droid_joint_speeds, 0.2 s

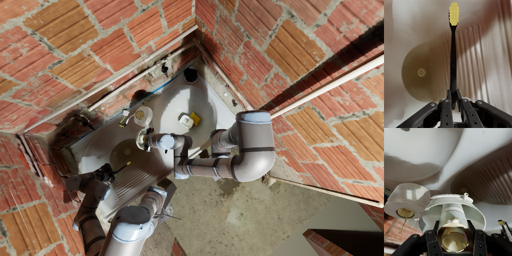R joints -34 -83 -141 -11 81 184, 402 12 197, 43 38 -82, -73 68 -7, 57. L joints -56 -88 -136 -53 83 130, 363 318 87, -5 -17 -98, -100 9 3, 14. Camera 134 -164 1201, 15 -10 -98, -59 -81 -1

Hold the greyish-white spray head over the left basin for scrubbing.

[0.02, -0.41, -0.05, 0.95, 0.11, -0.11, 0.81, 0.00, 0.00, 0.00, 0.00, 0.00, 0.00, 1.00]
